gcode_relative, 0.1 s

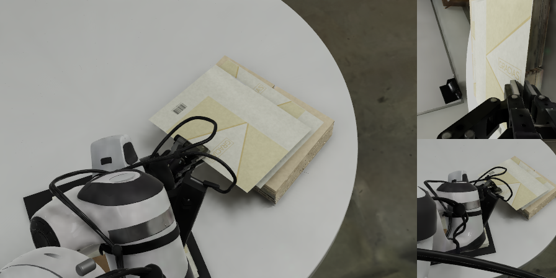R 589 127 77, 56 -68 -48, -30 37 -88, 11. Camera 1 217 1032, 54 -9 -84, -17 -98 0

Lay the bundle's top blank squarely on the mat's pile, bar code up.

G91 G1 X1.2 Y-1.6 Z14.3 A-0.6 B-0.6 C-0.3 S0.0
